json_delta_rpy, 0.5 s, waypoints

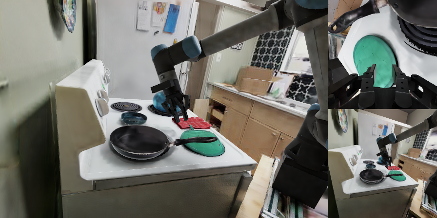R 451 268 89, -50 -9 -86, 85 13 -51, 30. Camera 134 823 323, 57 -76 -31, -76 -63 14

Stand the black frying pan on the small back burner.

{"arm": {"position": {"x": -37.4, "y": 96.3, "z": 37.2}, "rotation": {"roll": 9.3, "pitch": -45.3, "yaw": -5.9}}}
